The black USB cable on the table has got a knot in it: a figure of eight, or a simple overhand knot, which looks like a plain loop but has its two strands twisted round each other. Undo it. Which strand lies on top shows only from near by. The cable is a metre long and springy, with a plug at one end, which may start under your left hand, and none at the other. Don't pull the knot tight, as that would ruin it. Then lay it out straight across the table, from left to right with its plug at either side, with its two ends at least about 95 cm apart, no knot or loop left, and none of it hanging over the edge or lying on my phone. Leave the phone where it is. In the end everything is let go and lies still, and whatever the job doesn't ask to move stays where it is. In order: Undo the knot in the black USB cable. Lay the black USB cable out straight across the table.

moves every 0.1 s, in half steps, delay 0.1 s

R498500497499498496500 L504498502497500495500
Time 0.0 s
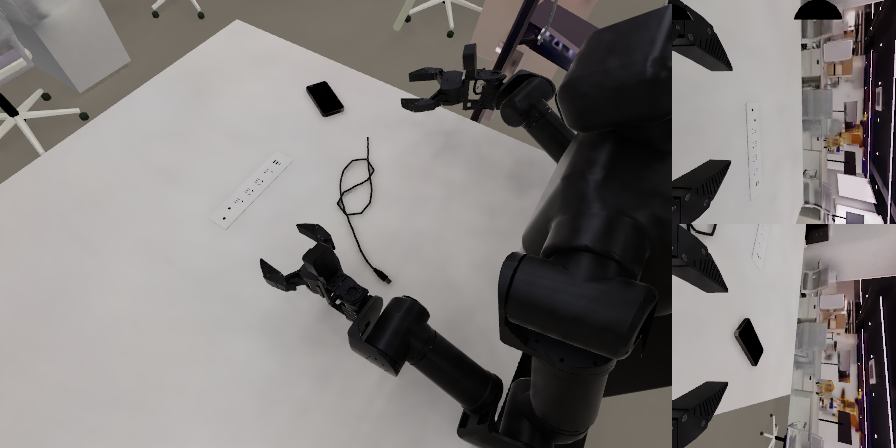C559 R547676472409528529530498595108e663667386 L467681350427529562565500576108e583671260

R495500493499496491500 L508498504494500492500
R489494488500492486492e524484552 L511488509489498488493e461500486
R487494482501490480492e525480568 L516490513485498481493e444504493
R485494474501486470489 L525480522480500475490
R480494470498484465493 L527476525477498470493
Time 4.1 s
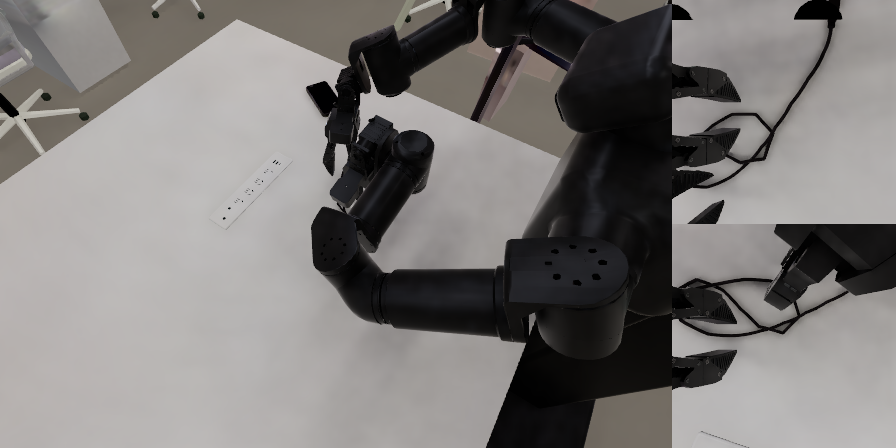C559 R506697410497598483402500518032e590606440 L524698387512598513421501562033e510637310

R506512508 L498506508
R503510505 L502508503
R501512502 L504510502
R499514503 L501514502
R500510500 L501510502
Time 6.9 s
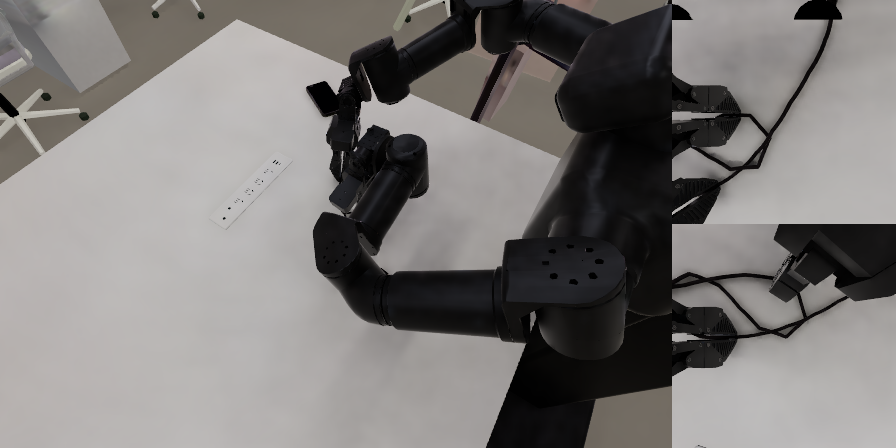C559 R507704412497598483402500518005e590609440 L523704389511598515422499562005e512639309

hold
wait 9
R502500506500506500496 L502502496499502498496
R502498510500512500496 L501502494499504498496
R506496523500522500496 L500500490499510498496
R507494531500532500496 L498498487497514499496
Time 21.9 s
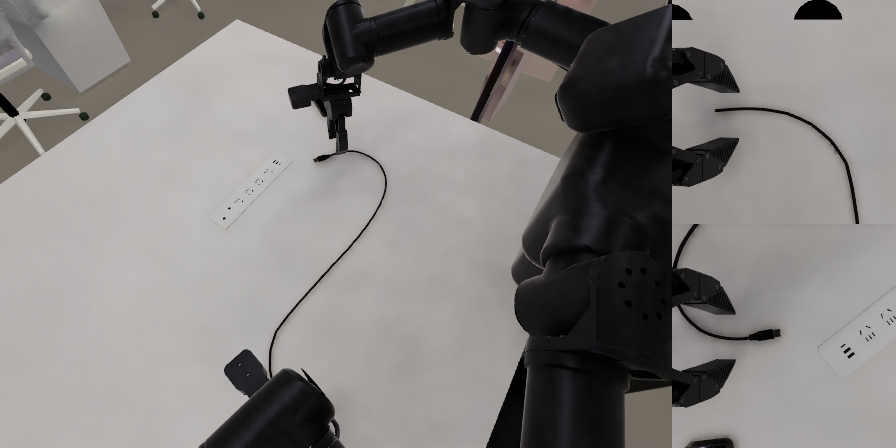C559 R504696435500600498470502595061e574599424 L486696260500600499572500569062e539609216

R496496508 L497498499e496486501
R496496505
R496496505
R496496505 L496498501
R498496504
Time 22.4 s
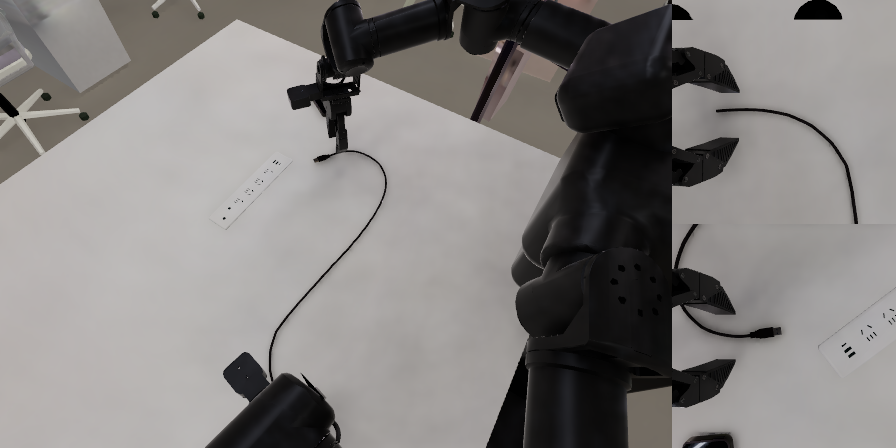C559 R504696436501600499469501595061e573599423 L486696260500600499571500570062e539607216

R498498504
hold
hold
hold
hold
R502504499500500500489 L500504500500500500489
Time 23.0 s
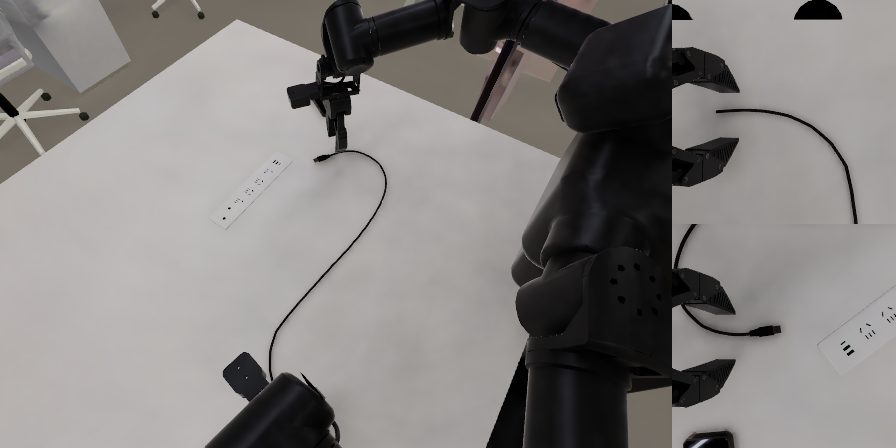C559 R504696436500600499469501595061e574599424 L485696260500600499572500570062e539607216

R502508499500502500489 L499508498500498500489
R503512498500504500479 L502512496499498498479
R508516497500504500484 L505516497499498498485e497484499
R507514495500504500490 L505516497500498500490e499480498
R509516496500504500488 L503514491499496498488
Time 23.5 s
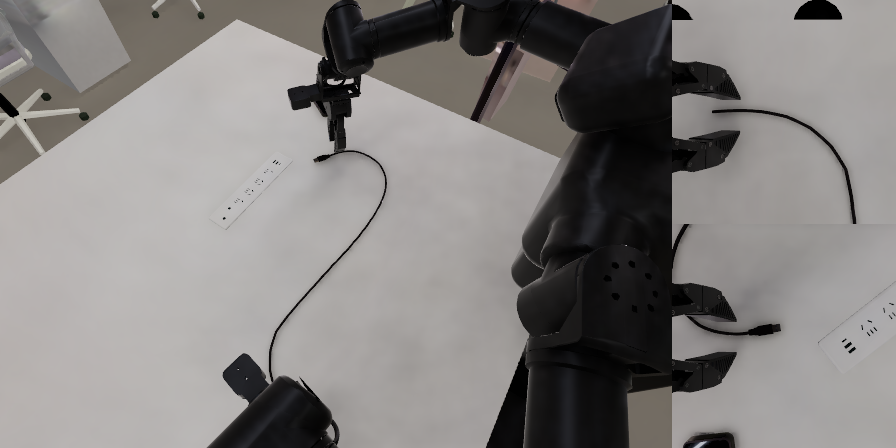C559 R504698437500600500471500596039e574600424 L485698260500600500571501571040e539606216

R508516494500504500491 L504514492499496498490
R508516494499504498493 L502514496500498500493
R505516494 L506516498
R503516498 L505516494e500486500
R503514498 L507514495499498498500e497482499
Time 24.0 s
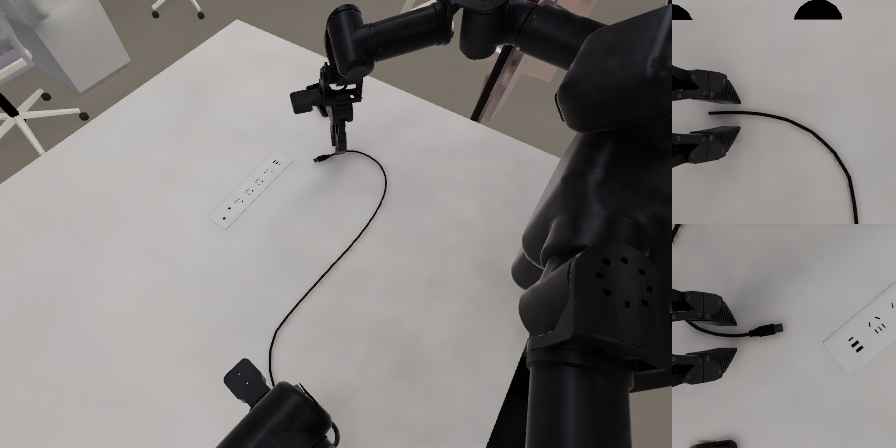C559 R505701436500600500474500597030e574602424 L485702259499600500569501572031e538604216

R503514498 L505512497
R502516499 L502512499
R502516499 L501512497
R502514496 L503512498
R502512496 L504512499
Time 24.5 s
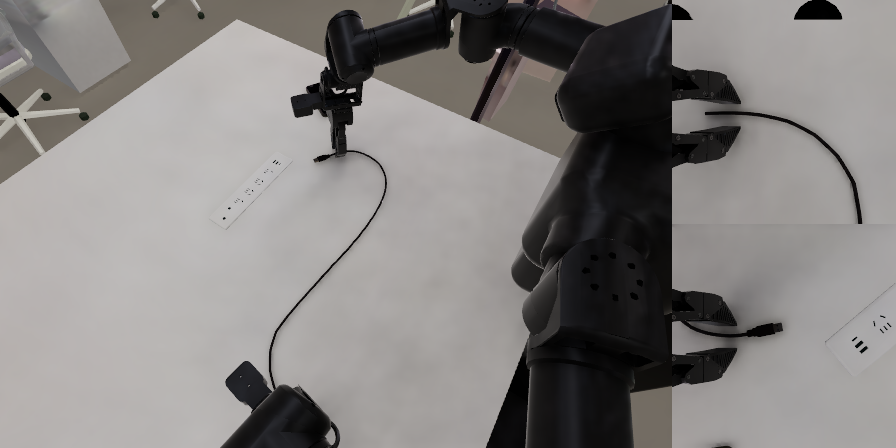C559 R505703436500600500474500597030e574604424 L485704258500600499569501573031e538603216

R502512499 L503512498
R501514502 L503512498
R502514499 L503512498e497488502
R500500500 L500500500
R500500500
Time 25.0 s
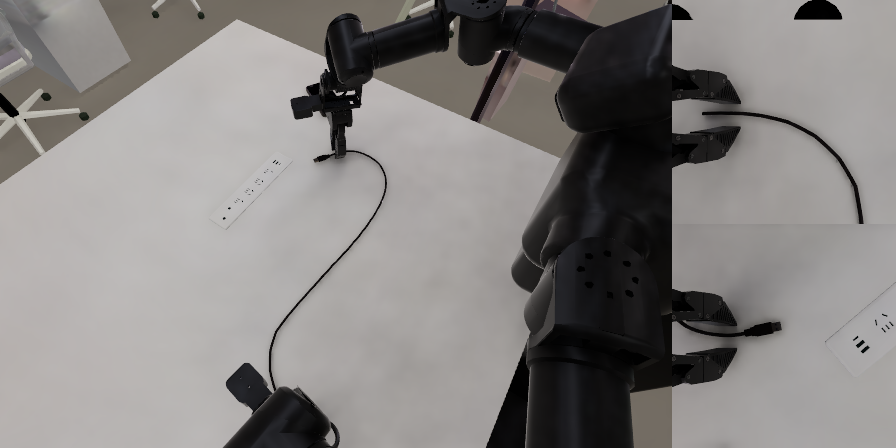C559 R505705436500600500474500597030e574605423 L485705258500600499569500573031e537602216

hold
hold
hold
hold
R500502500501500502486 L502502499500498500486
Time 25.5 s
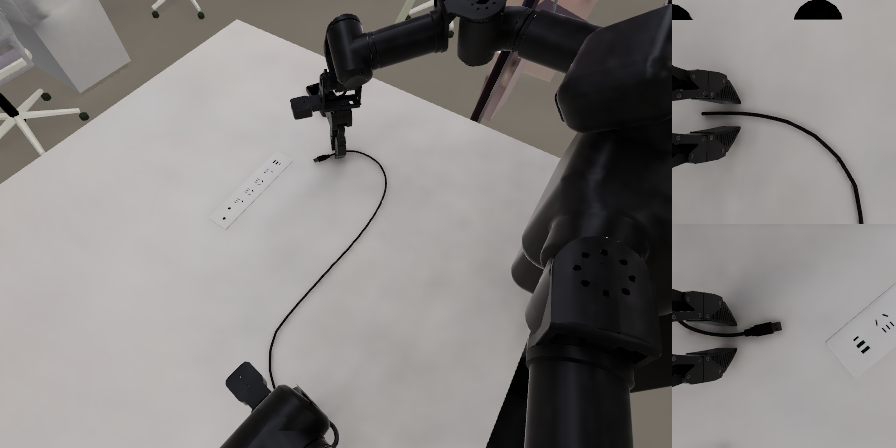C559 R505705436500600500474500597030e573605423 L485705259500600499569501573031e537601217

R500502500501500502486 L502502499500500500486
R502502496499500498481 L499502498500500500481
R502504499499500498488 L497502495498500501487
R502504499500500500485 L498504494498500501484
R503504498500500500490 L498504494498500501489
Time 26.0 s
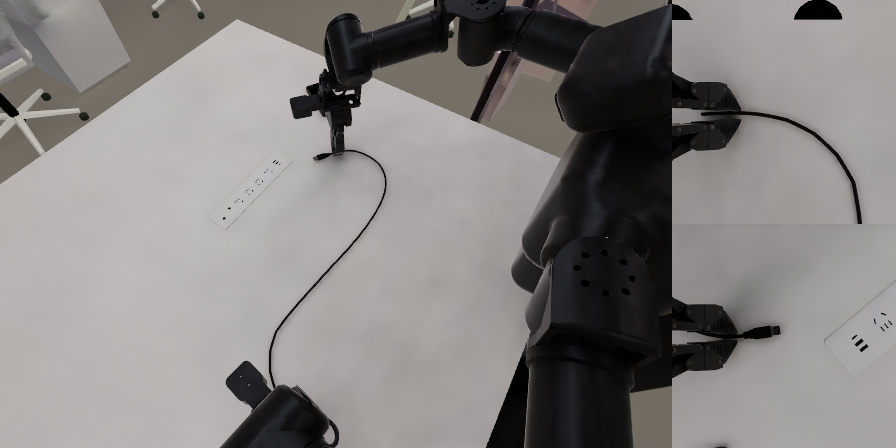C559 R504705437499600501474499597007e573605423 L485705259500600500569500573008e537601217

R504504495 L501502497500500500495
R504504495
R504504495
R504504495
R504504495
R504504495
R504504495
R504504495
R504504495
R504504495
R504504495
R504504495
R506502498497504499497 L498500497500502500497
R508500502497508499497 L498500497500504500497
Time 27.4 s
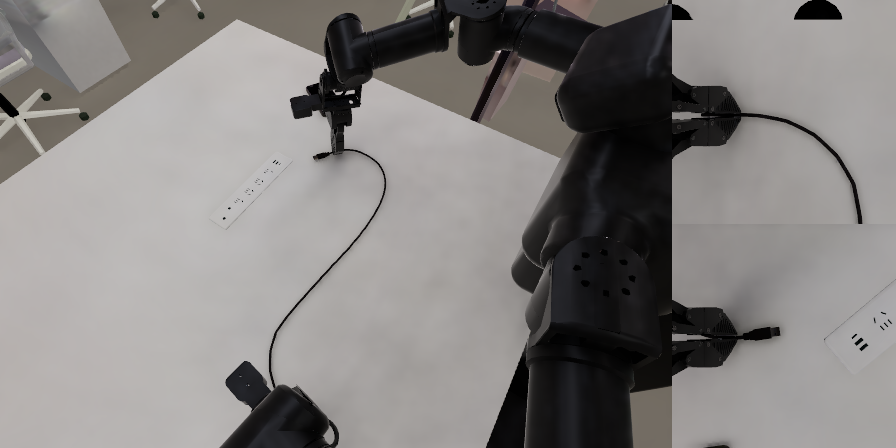C559 R504705437499600501474499597004e574605423 L485705259500600500569500573004e537601217

R514498510499520498497 L493498497499510503497
R517496517499528498497 L489496498499516503497
R520492522499536498497 L484494501501520502497
R523490526499540498497 L481494504502524499497
R527492528498546501497 L480496506500526500497
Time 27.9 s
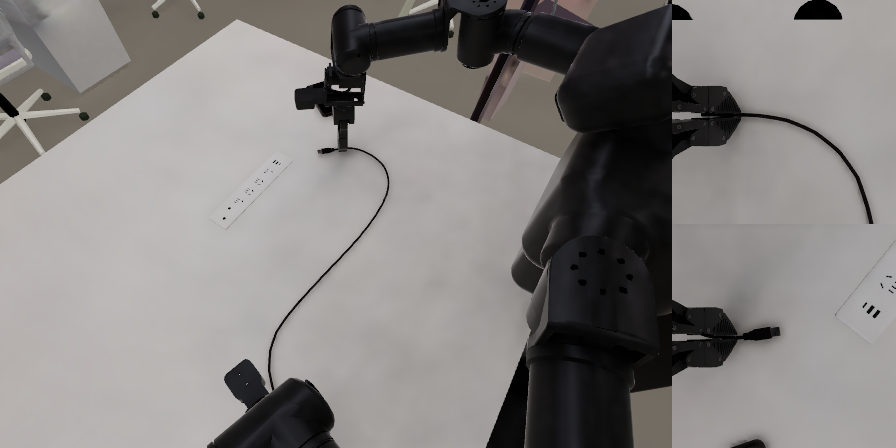C559 R509704440501600500496500600004e575606424 L482704258500600499578501563004e536601217

R530494530498550501497 L480496506500528500497
R535494529496552501497 L477496506502530499497
R537492525497552502497 L476496504502530499497
R543494524497554502497 L475496503500530500497
R549496525496558501497e597558569 L472498502500530500497
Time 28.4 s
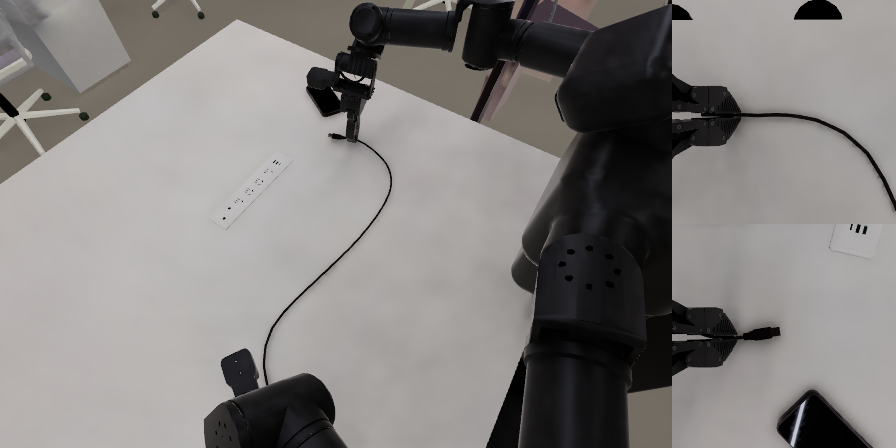C559 R516702447500600501537499593004e583613432 L476703258500600500591500541004e533600218

R560498527497562499497e612552571 L471498503500530500497
R571502529499558496497e614542562 L470500502500530500497
R566504515499552498497 L466500504500530500497
R556500510500550500497 L465500502500530500497
R560500509500550500497 L465500502500530500497
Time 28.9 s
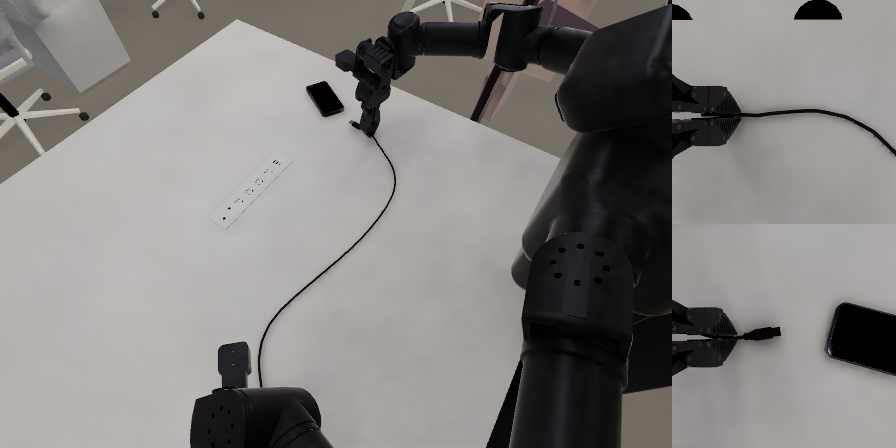C559 R530701452500600499579500562004e607623445 L468703259500600499599500513004e530600220

R561500507500548500497 L464502501500530500497
R563502503500548500497e579492523 L463502503500530500497
R563504500500550500497e572484520 L462502502500528500497
R566504501502550499497 L462502502500528500497
R563504496502550499497 L463502499500528500497
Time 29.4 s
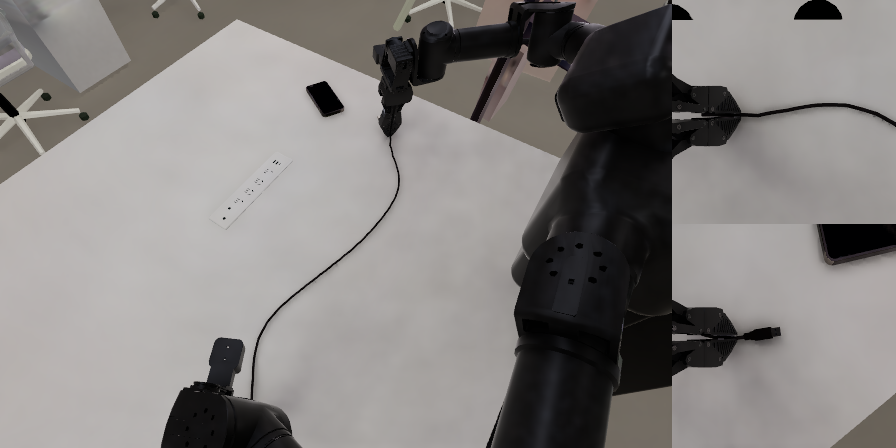C559 R545702454500600499598501519004e628624451 L458703260500600499599500485004e525603224

R564504490499548498497 L463502499500528500497
R562504488499548498497 L461502500500528500497
R559504491500548500497 L462500502501528502497
R557504487500546500497e537484504 L464500501501526502497
R550504487500540500497e529484504 L467500498500522500497
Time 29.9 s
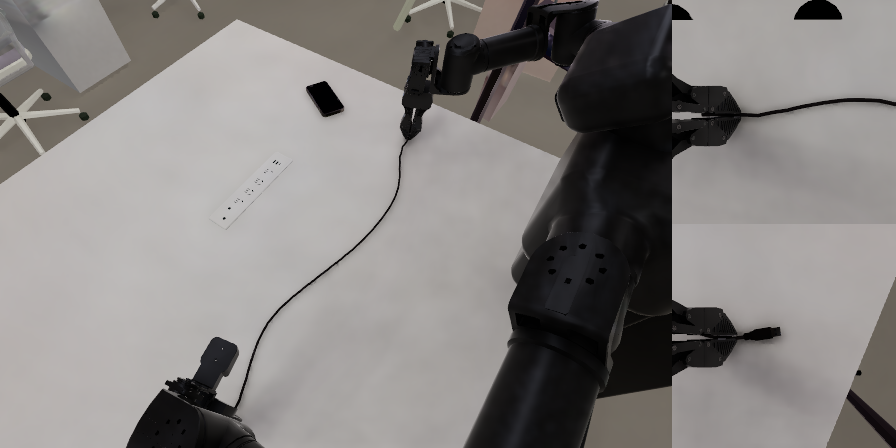C559 R560704452500600499596500473004e641624452 L450705260500600500592500460004e520607229

R545502491502536499497 L470500502500520500497
R538502491502530499497 L474498501501516502497
R530502491500524500497 L478498500501514502497
R520502494500516500497 L484498499498510501497
R517502496499512498497 L488498501498506501497
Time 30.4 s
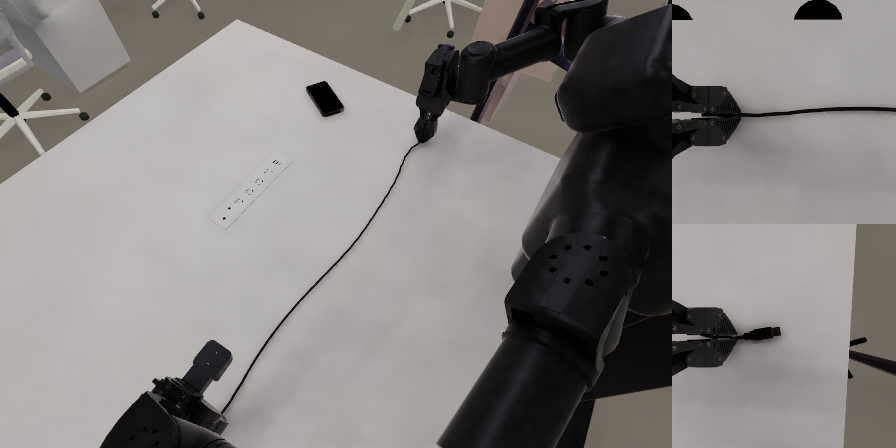C559 R570704450500600500584500446004e646622452 L444705260500600500584500445004e515611235

R510502498 L493498500
R506502498 L496498498
R504502499
hold
hold
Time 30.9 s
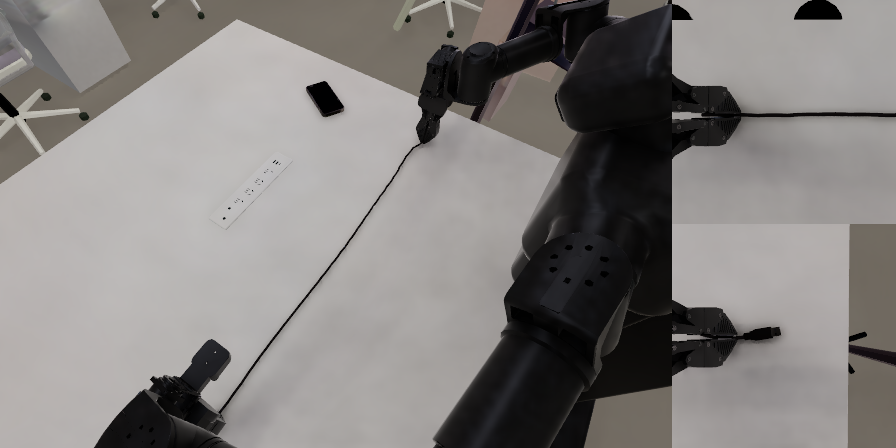C559 R571704449500600500583500444004e647622452 L443705260499600500583500444004e514611236

hold
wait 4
R503502501500500500514 L500500500500500500514
R503502501500500500512 L500500500500500500512
R504502499499500498509 L500500500502500499509
R506502498
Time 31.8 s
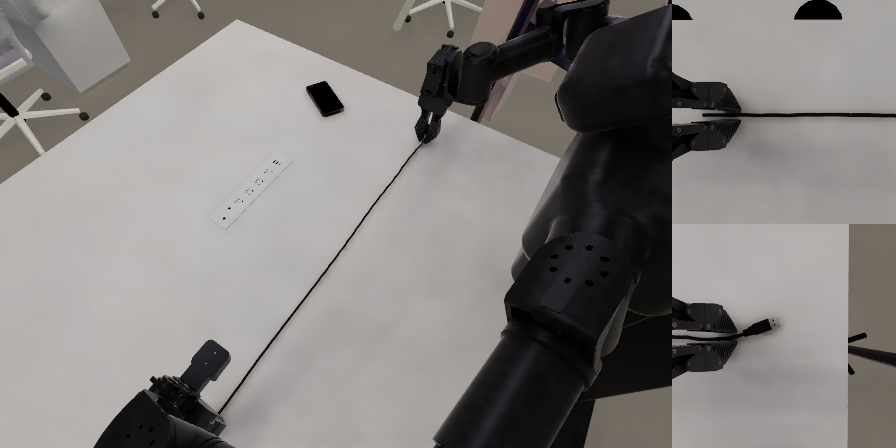C559 R571704449499600500583501444013e647622452 L443705260499600500583501444013e514611236

R504502499 L501500504
R504502499 L502502506
R504502499 L502500503
R504502499499500498516 L501500502500500500516
R504502499499500498516 L501500502500500500516
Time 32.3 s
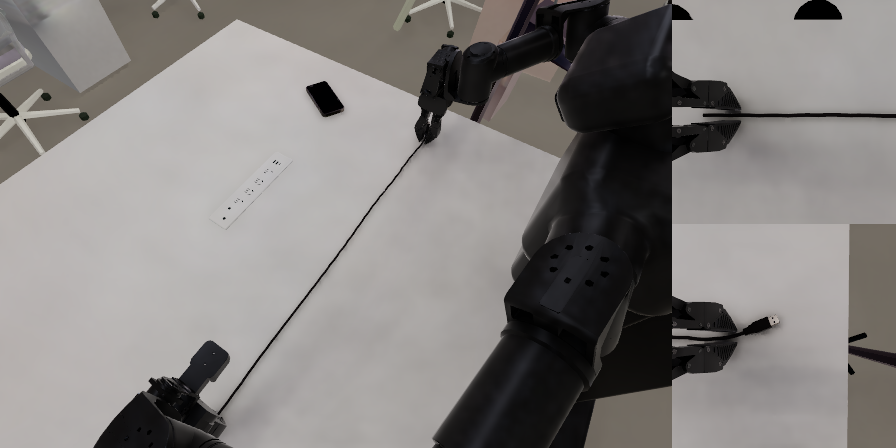C559 R571705449499600500583500444016e647622452 L443705260499600500583501444016e514611236

R504502499499500498512 L502500499500500500512
R504500499499500498505 L501500497500500500505
hold
hold
hold
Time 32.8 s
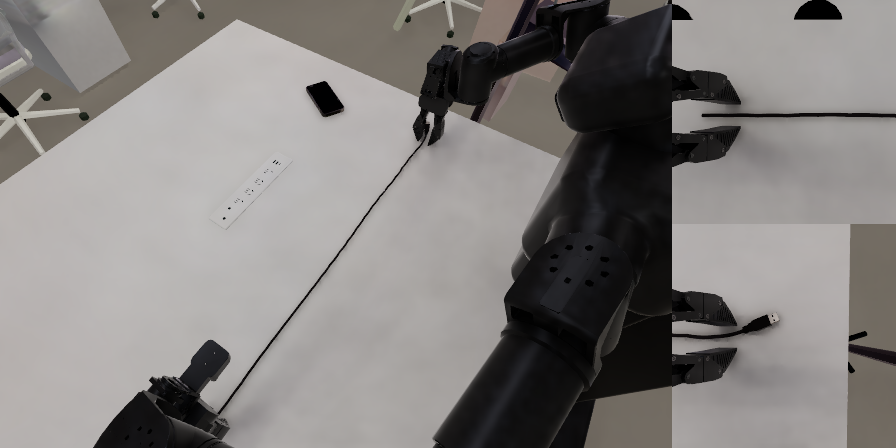C559 R571705449500600499583499444030e647622452 L443705260499600500583501444030e514611236

hold
R498494501500502500514 L500494500500500500514
R498488501500500500514 L500488500500500500514
R498460501501500502528 L500462500500500500528
R499436498502500503521 L500440500500500500522
R496414498502500503523 L500416500501500502523
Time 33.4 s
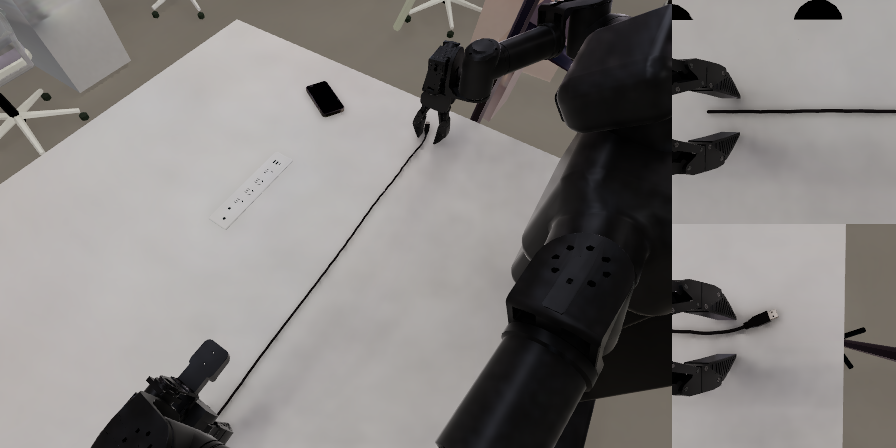C559 R573700449502600498582498444052e648620452 L444700259500600499583499444052e515610234

R499404496502498503514 L504406499501500502514
R496420501503498505508 L503422501502500503508
R496442501 L499446503
R496470501e499478506 L499474503
R496486501 L498490504
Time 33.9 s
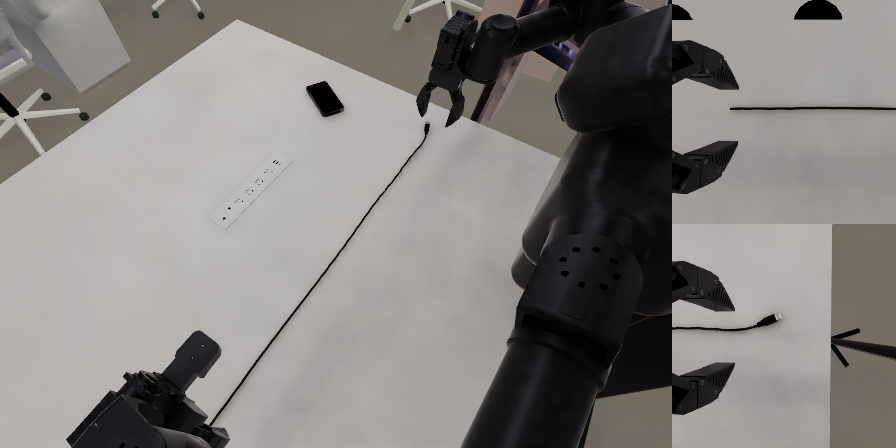C559 R574683448501600499583499444069e650614454 L445683259500600500583500444070e519605230

R494494502
R496496501
R496496501
R496496501
R496498501
R496498501
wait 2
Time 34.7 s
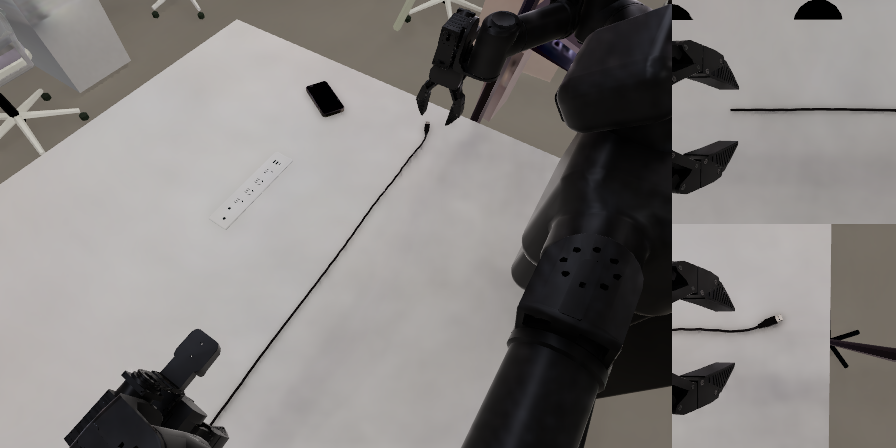C559 R574682448500600499583500444069e650612454 L445683259499600500583500444070e519605229

hold
hold
hold
hold
hold
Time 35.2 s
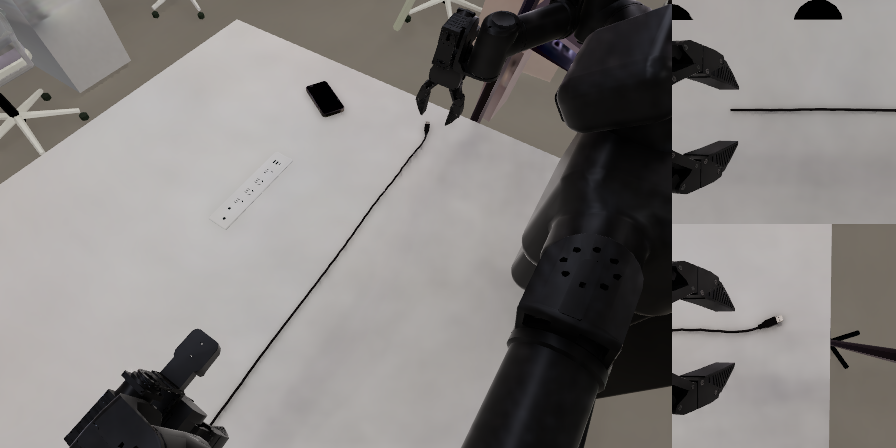C559 R573682448500600500583500444069e649612454 L445683259499600500583501444070e519605229

hold
hold
hold
hold
hold
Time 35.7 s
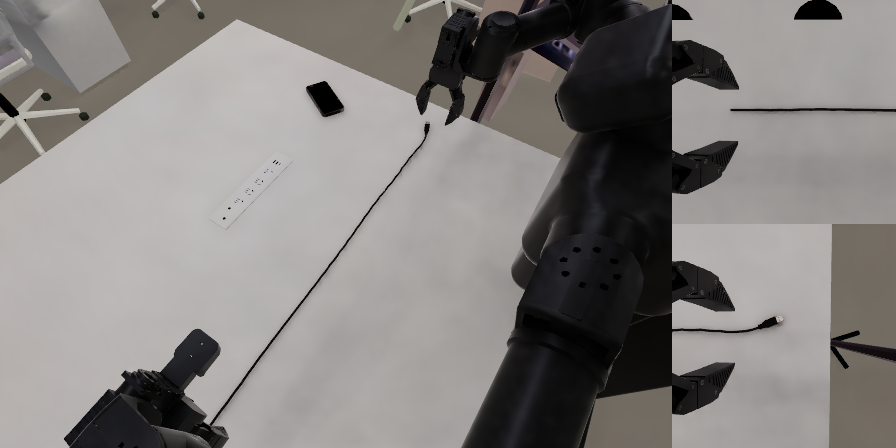C559 R573682448500600500583500444069e649612454 L445683259499600500583501444070e519605229

hold
hold
hold
hold
hold
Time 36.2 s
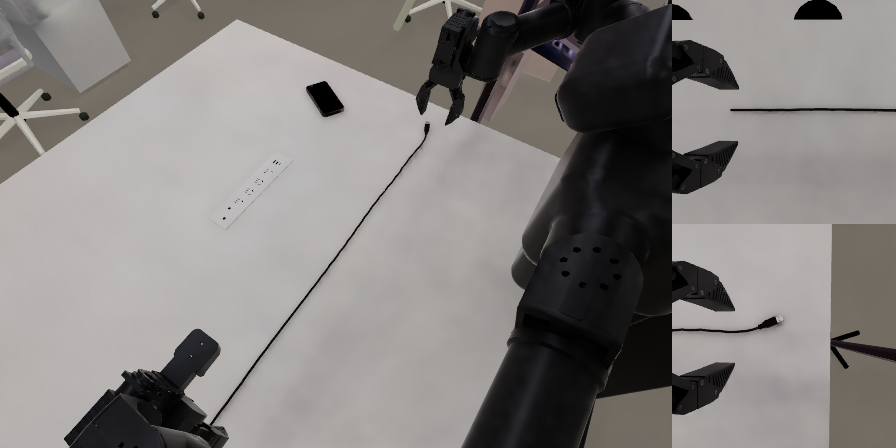C559 R573682448500600500583500444069e649612454 L445683259499600500583501444070e519605229

done
